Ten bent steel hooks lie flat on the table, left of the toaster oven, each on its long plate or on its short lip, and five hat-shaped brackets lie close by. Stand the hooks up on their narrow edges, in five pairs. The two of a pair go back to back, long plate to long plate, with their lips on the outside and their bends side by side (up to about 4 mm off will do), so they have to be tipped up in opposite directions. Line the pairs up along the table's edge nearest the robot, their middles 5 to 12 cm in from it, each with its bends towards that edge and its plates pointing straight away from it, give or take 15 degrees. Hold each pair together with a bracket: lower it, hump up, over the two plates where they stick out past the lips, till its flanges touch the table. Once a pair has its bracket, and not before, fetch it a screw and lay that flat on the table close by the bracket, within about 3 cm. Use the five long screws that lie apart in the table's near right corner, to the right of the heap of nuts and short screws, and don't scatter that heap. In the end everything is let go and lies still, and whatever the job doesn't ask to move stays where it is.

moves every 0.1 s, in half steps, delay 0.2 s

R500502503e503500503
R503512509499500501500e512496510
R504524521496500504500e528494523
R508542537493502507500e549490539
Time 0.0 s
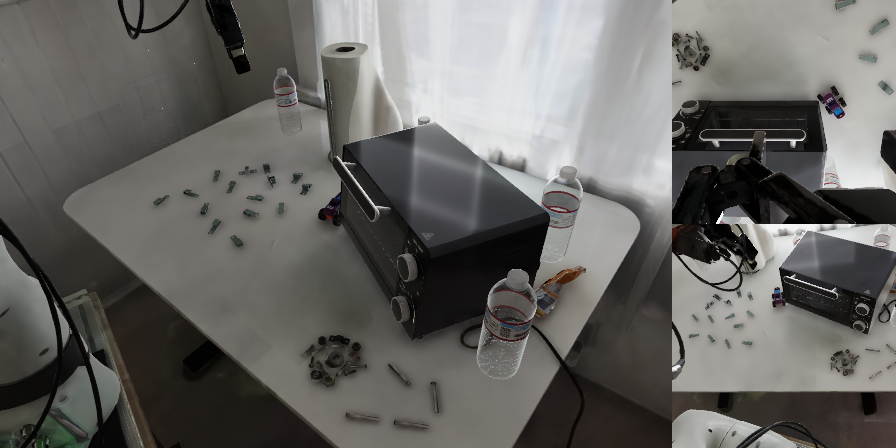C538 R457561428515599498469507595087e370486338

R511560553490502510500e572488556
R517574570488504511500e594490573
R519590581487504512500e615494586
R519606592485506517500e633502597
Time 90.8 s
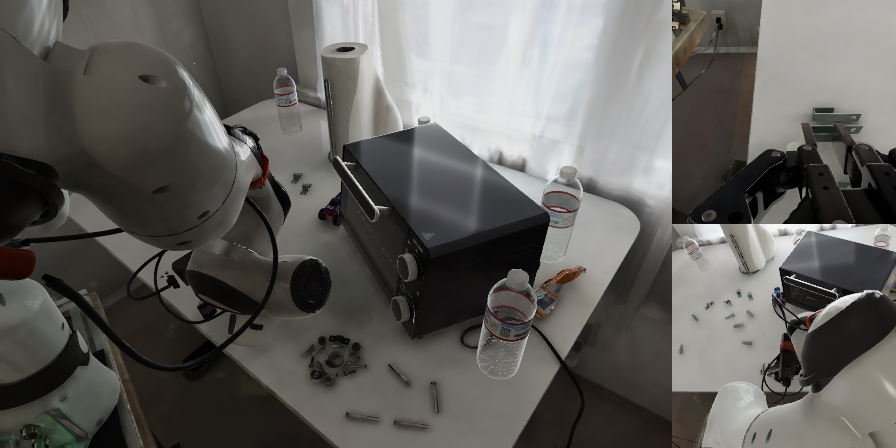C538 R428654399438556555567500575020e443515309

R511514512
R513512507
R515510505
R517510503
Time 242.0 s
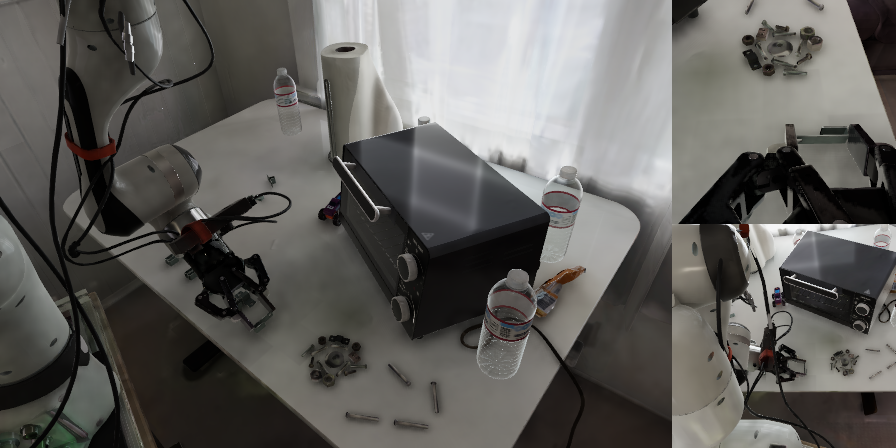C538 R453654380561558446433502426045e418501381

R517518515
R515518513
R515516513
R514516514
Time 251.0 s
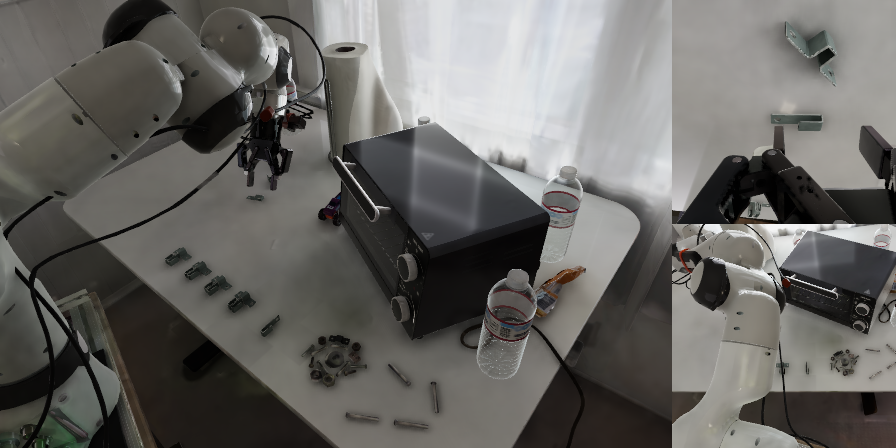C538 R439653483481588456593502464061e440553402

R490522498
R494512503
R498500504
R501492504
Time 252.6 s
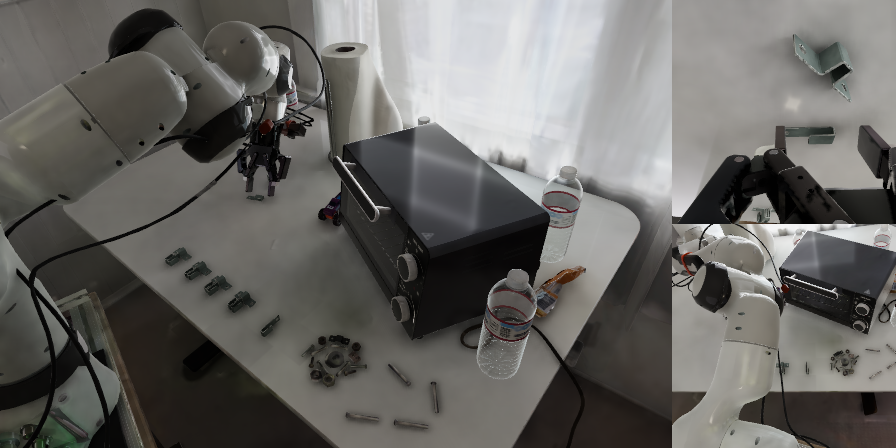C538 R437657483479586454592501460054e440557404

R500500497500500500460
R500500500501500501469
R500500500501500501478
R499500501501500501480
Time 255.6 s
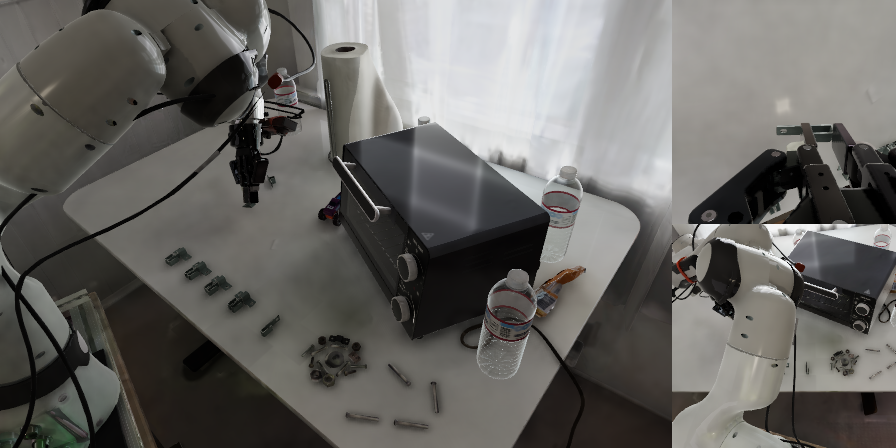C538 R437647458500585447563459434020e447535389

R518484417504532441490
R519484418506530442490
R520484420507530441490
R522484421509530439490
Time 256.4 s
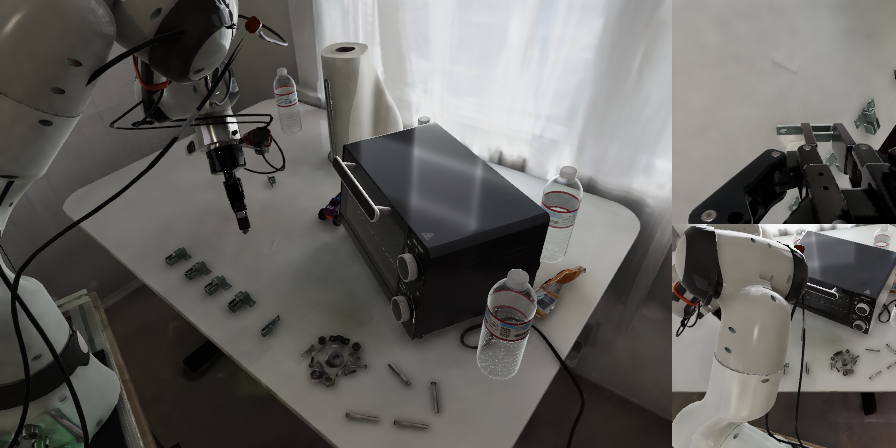C538 R437647434522579442513439422020e442520381

R520488431518526441490
R519490433518524441490
R520490434520524440490
R519490435520522440490
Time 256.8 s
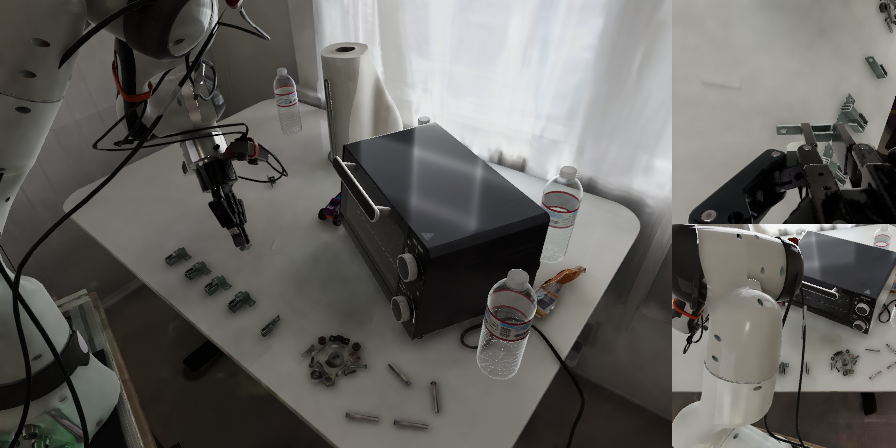C538 R438647423532574441490441420020e439515379

R517492440523520440490
R514492442523518440490
R514494445526518440490
R515494447526516440490
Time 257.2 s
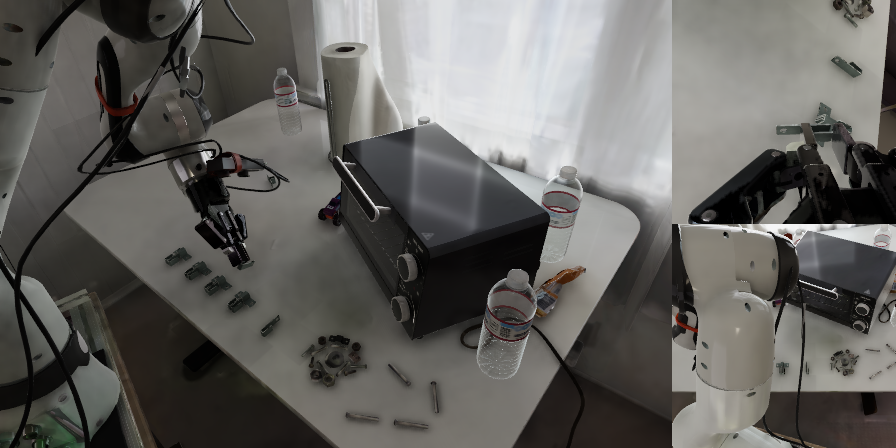C538 R439648411541568439465450421020e435511378

R514496448526516440490
R514498448527514441490
R518504447528512443490
R522506451527510444490
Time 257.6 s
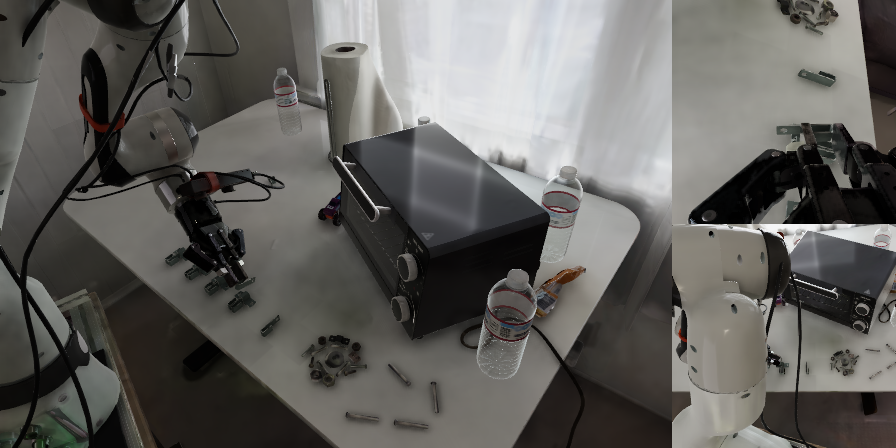C538 R440650399551560439445468423020e432509379

R522504465522506454490e497508514
R526508478519502465490
R527510491515500472490
R526514495513498476490
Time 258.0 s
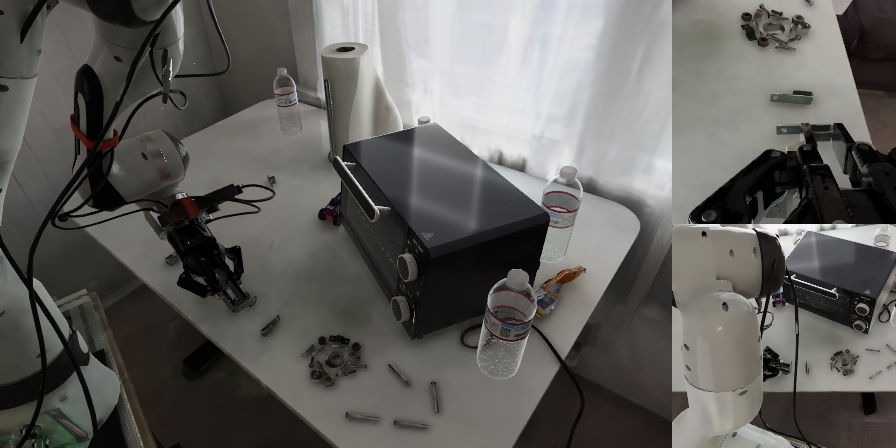C538 R441652388558554439434487426020e432509381

R521514505510498482490
R517512512509496486490
R514510517507494487490
R517508517509494489490
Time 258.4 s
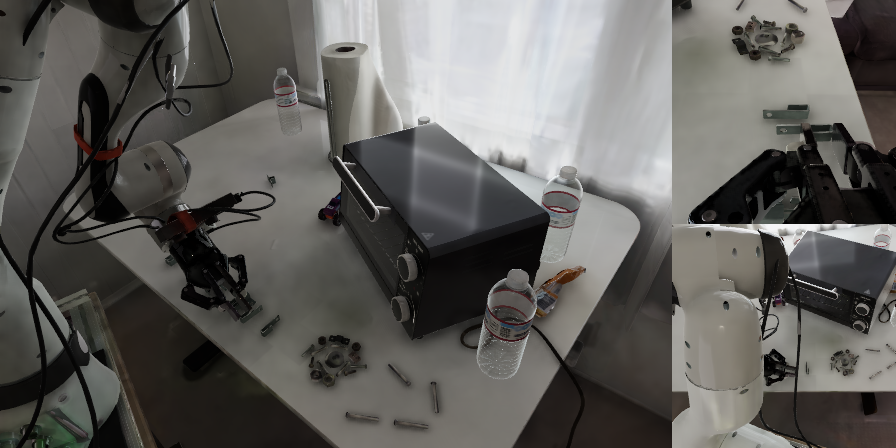C538 R444654384560552439432494427020e433510381

R519508517507494490490
R521508513507494490490
R521508513507494490490
R518510513507494490490
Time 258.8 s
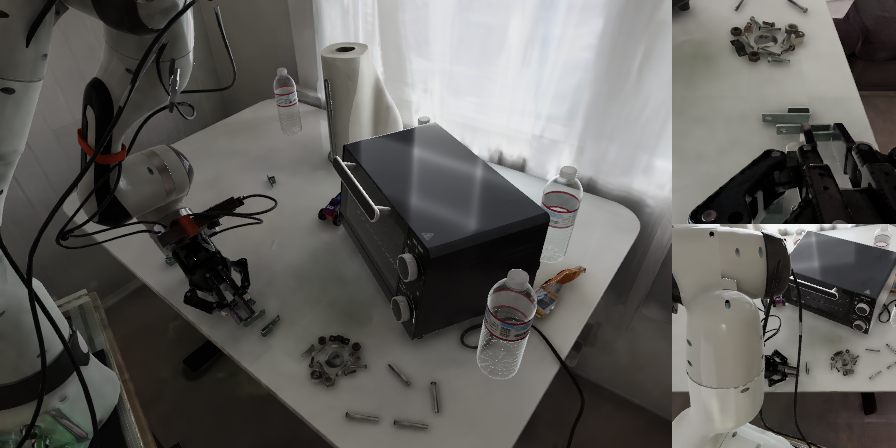C538 R446655382561551439432495427020e434511381

R515508516509494492490
R511508520507494493490
R508506523507494493490
R506506524507494493490
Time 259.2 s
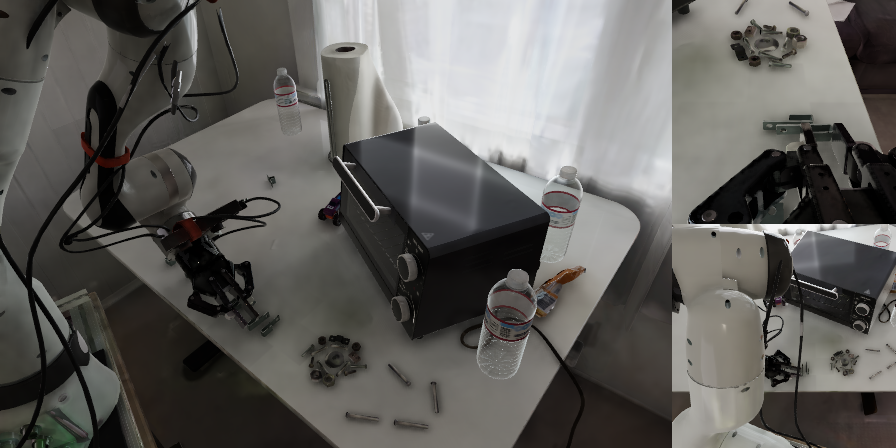C538 R447655381562550439432495427020e434512381

R508504526509494492490
R509504524509494492490
R507504521507496493490
R502502517504498496490
R501500513
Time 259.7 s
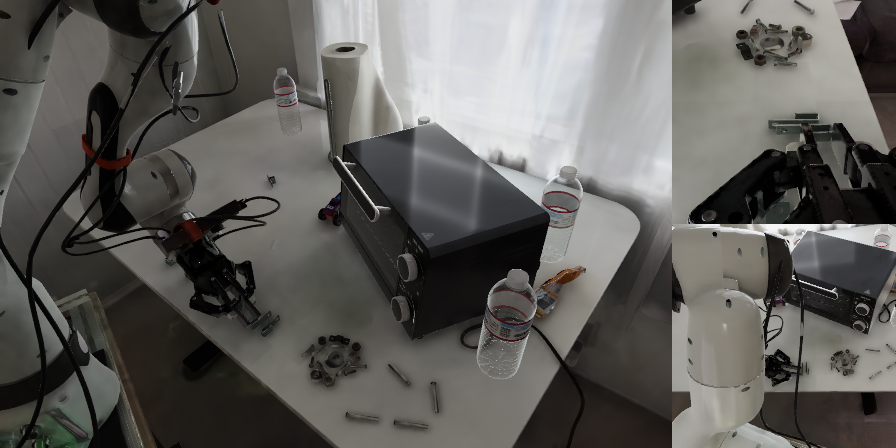C538 R448656382563551441433498426020e435512381

R501498510
R500498506
hold
hold
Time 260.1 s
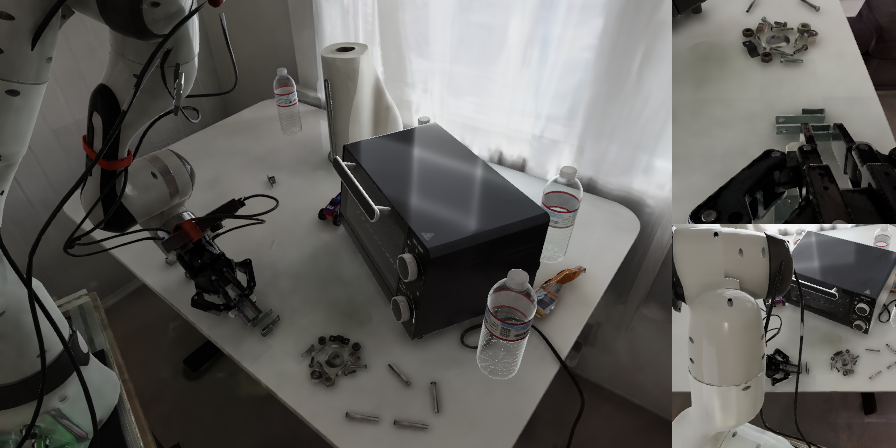C538 R448656384564551443434500425020e435513381

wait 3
R506502494
R509504492
R513508488
R513508488
R513510485
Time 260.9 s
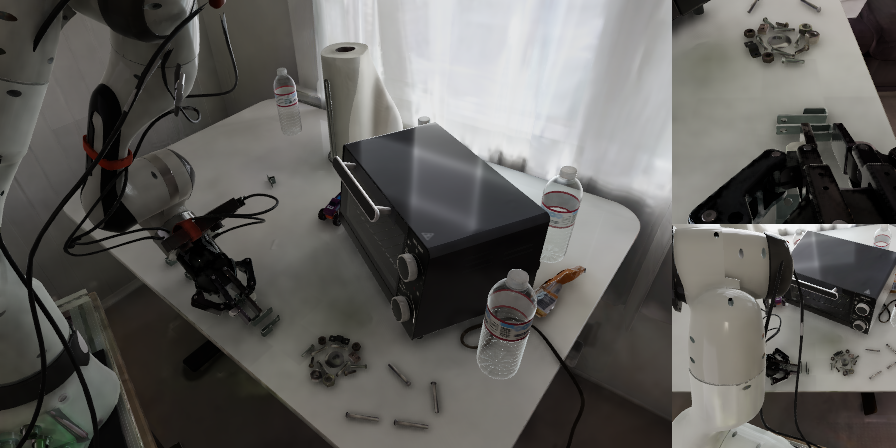C538 R448656384565550443434500425020e435513382

R515512483
R513512485
R512512486
R507510487
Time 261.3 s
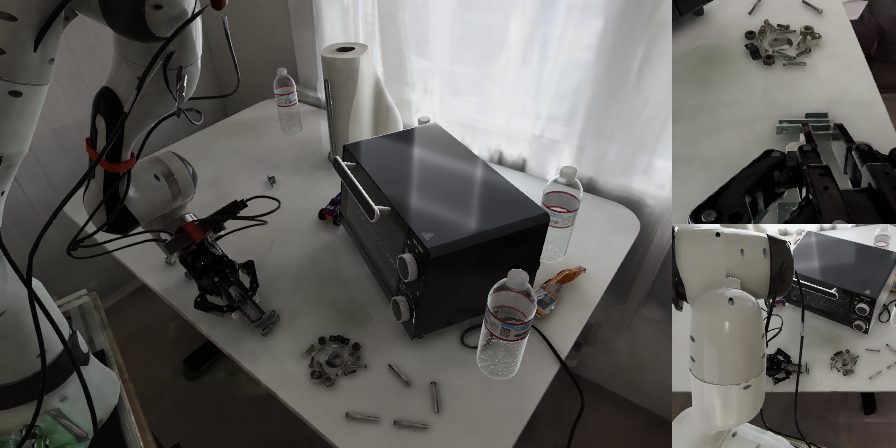C538 R450656383565550443434500425020e436513382

R504510490
R504508493
R504508493
R504508493
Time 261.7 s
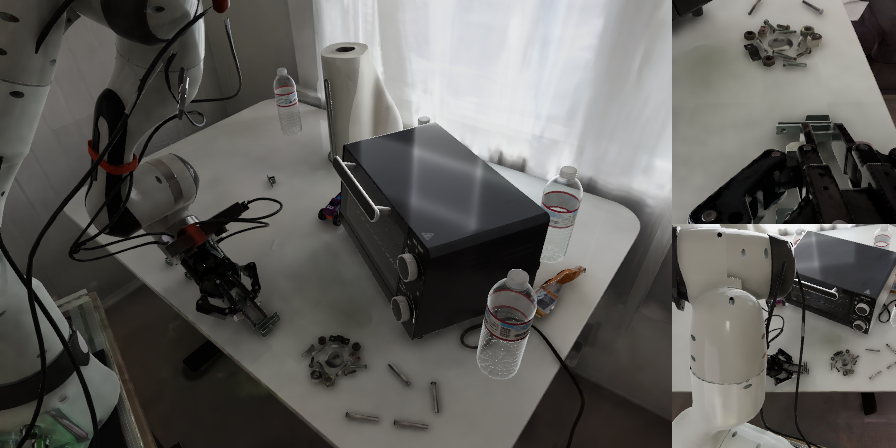C538 R450657382565549443434500425020e436514382

R504508493
R503506494
R500506497
R497504500
R497502500
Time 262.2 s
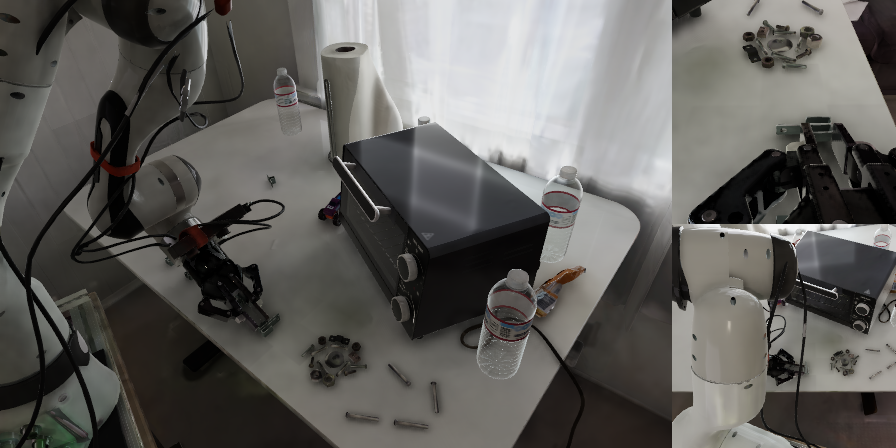C538 R451658381565550442433500425020e437514381

hold
hold
hold
R501500499
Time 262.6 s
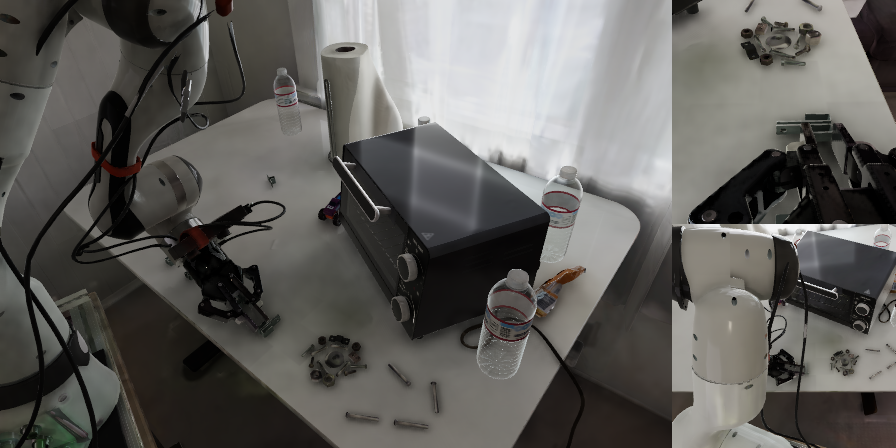C538 R451658381564550442433500425020e437514381

R502500496
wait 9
R503500497500500497490
hold
hold
hold
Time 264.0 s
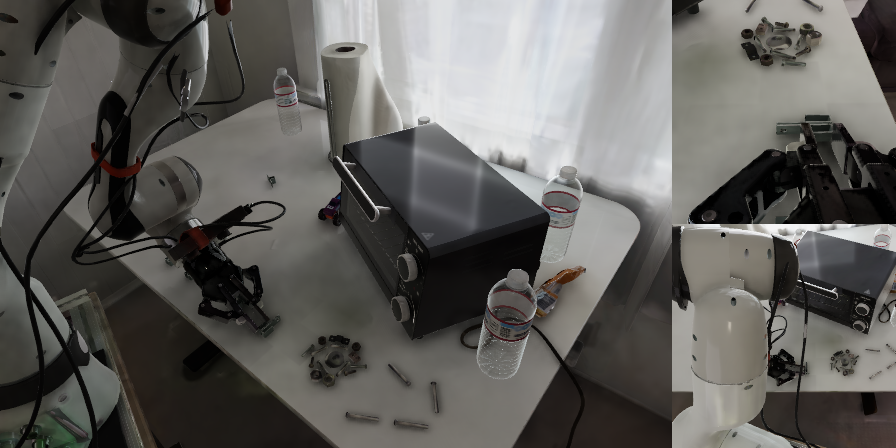C538 R451658381565550443434500425020e437514381

hold
hold
R500500500499500499526
R500500500499500499526
R500500500499500499526
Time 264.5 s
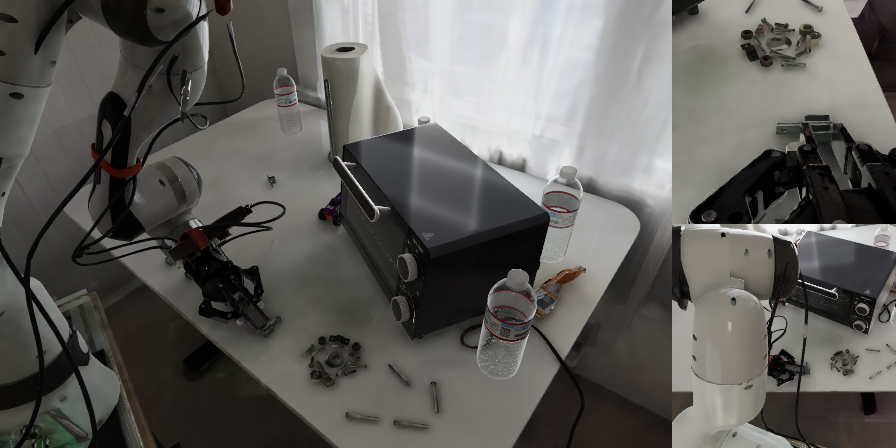C538 R451658381565550443433501425020e437514381

R498500504500500500518
R496500510500498500509
R496498510
R496498510
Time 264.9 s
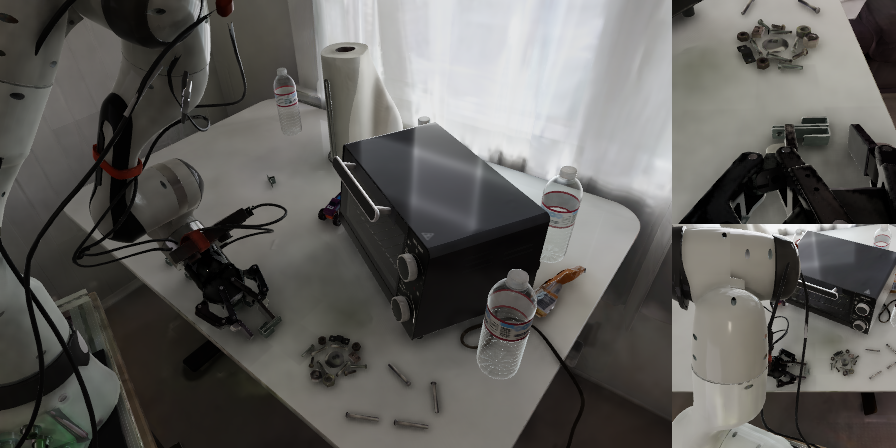C538 R452659379564550442433500426046e437514381

R497498508
R500498506
R500498503
hold
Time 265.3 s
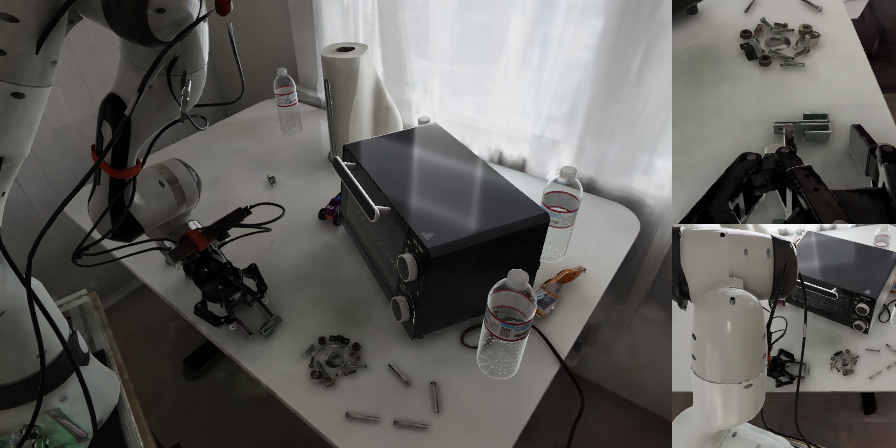C538 R451659380565550443434500425046e437514381

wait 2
R500496500
R499492501
R493484504
R488476508
R483462517501504499500
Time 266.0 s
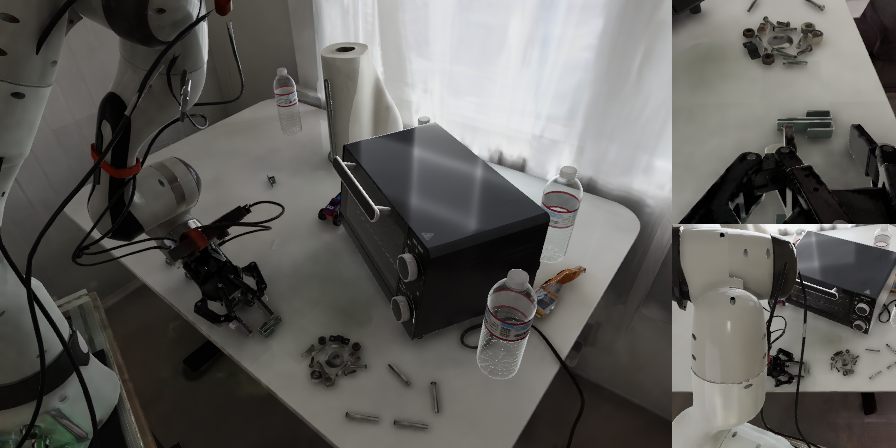C538 R451658381565550443434501425046e437514381

R481450526504506499500
R486446549517512498500
R491444566526518498500
R499454581537526498500
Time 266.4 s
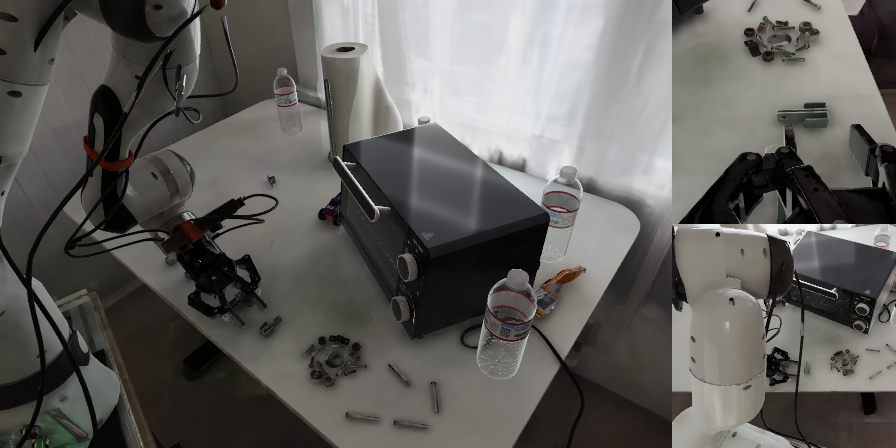C538 R448655385565551443433502426046e435512381

R503466588542532498500
R506478561533524499500
R504484562534526501500
R498490568535530502500
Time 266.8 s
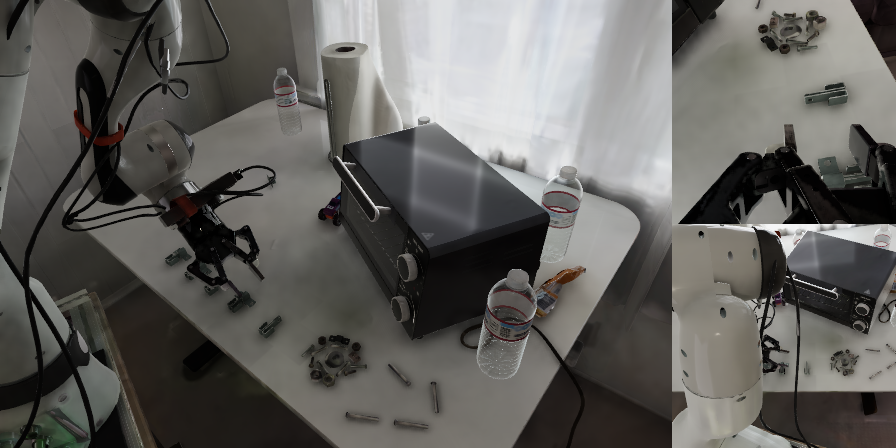C538 R447649398560558445426515435046e430507378

R496492554530524502500
R498490565530528502500
R498490574535532502500
R497492558527526502500
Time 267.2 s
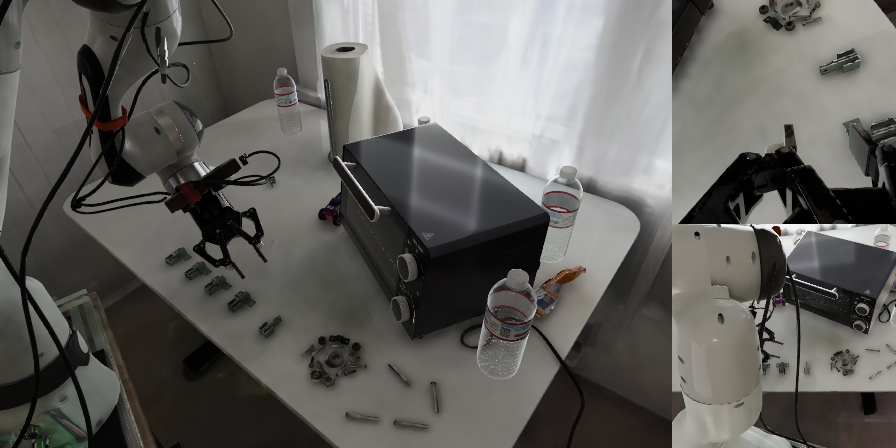C538 R447648407554566448419524447046e429505376

R500490566530530502500
R498492574532534502500
R498494559525526503500
R501494568528530504500
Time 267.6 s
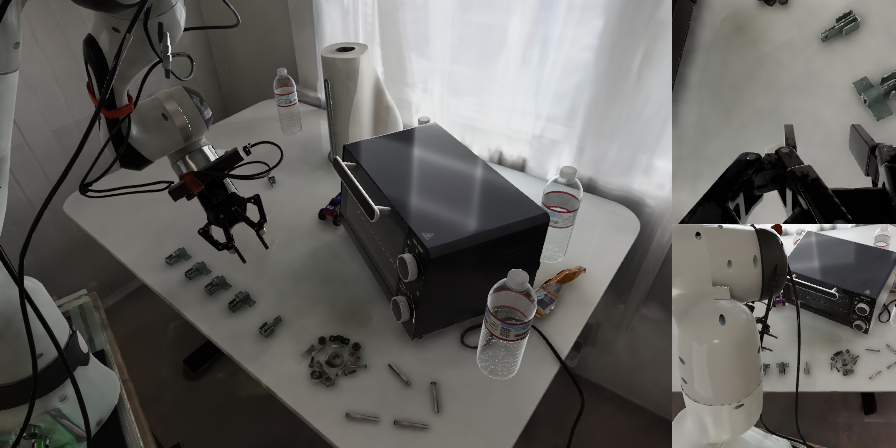C538 R447647417547573451413531463046e429504376

R498496576530536505500
R497500561524528505500
R497502569525532506500
R494506578527538508500
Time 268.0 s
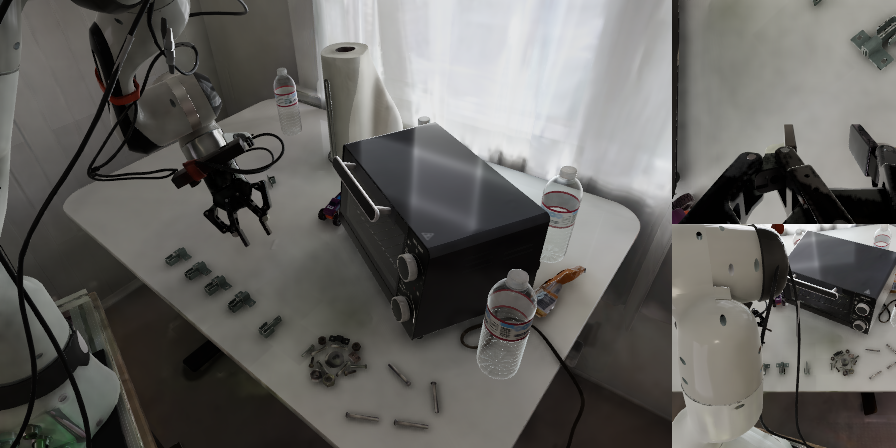C538 R447645427541579455409535480046e430505375

R493508562522530509500
R495508573524534508500
R495510582525538509500
R495510596528546509500
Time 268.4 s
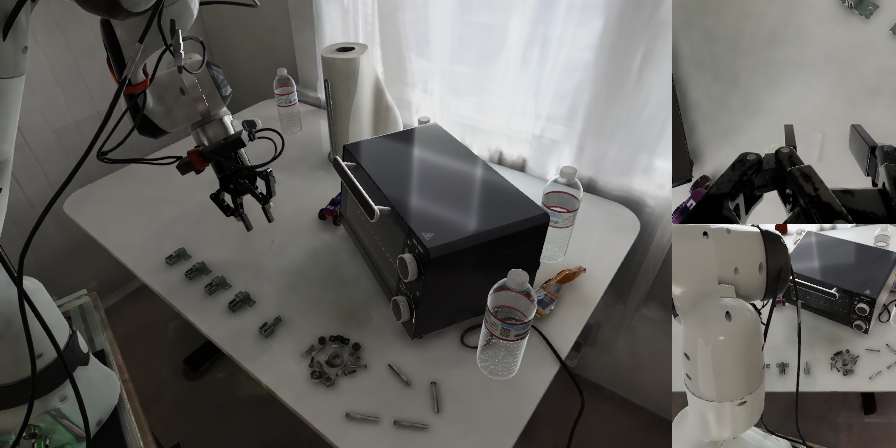C538 R447644436533585458407535498046e431506376

R495510605528550512500
R495510579521536510500
R492512582518538510500
R492512588521542510500
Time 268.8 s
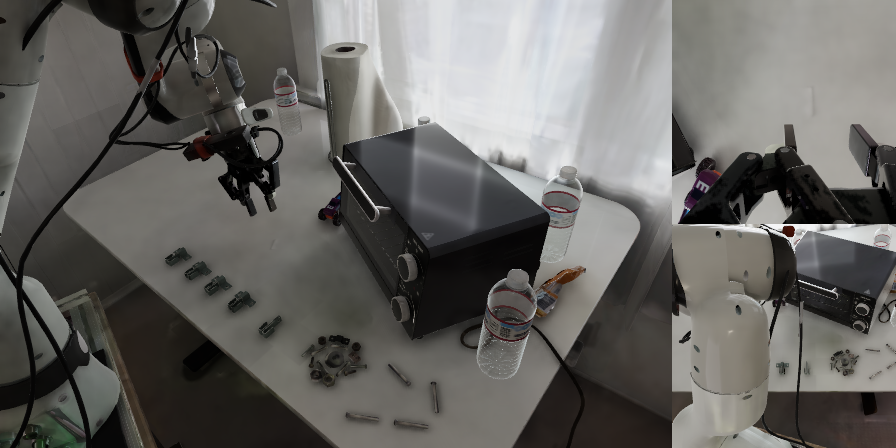C538 R448644450521591464408531524046e435510378

R490512603522548512500
R494514610521550513500
R496514583515536510500
R498518585512538510500
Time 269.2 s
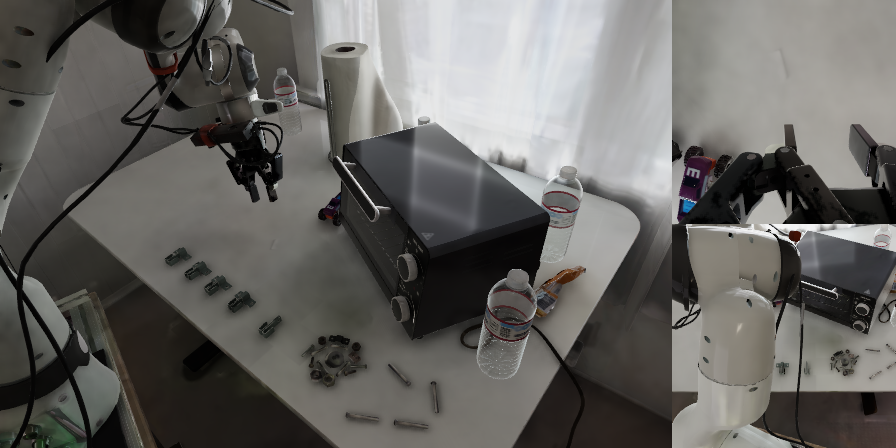C538 R447644460511595469413524543046e438514380

R498520588512542510500
R501516571510534510500
R501518579510538510500
R502518586510542513500
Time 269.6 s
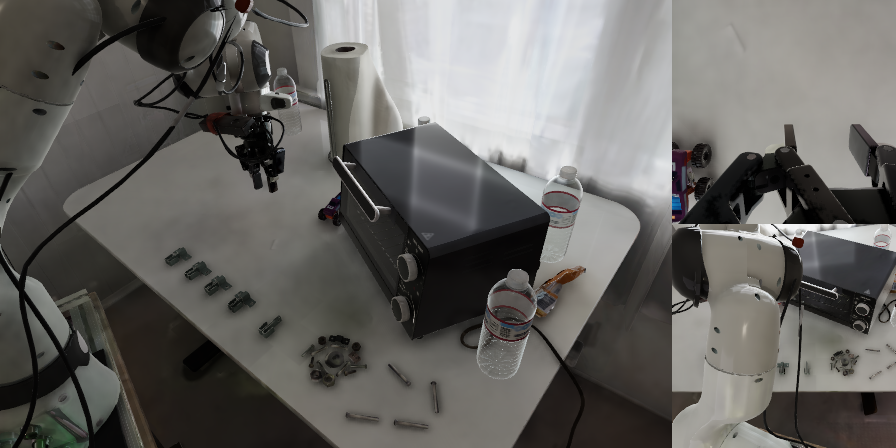C538 R446645471501597475422517561046e441520384

R504516571507534510500
R504518579507536510500
R502520586507542513500
R502518569504532510500
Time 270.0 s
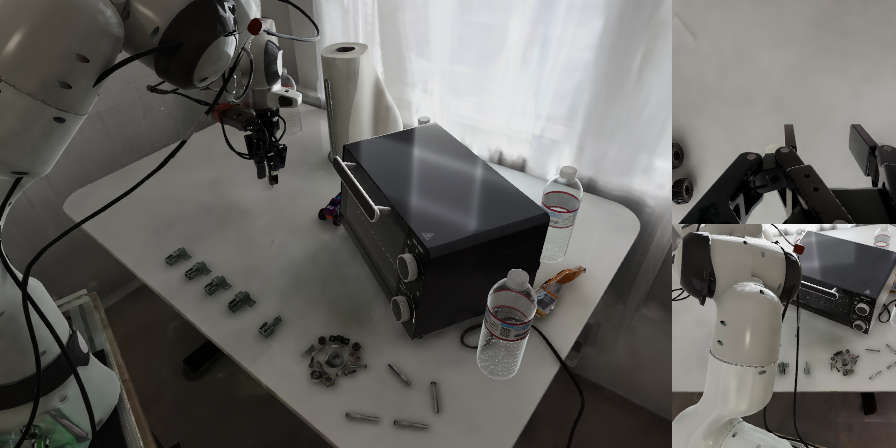C538 R446646481492598480434509575046e443527387

R504524571503534511500
R504528568501532510500
R504530565500532511500
R504524548500524508500
